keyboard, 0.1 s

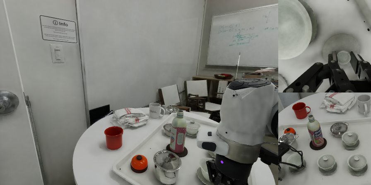R 244 390 286, 2 100 1, 33 0 -94, 25. Camera 435, 0 26 97, 100 -2 0

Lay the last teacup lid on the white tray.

> x25
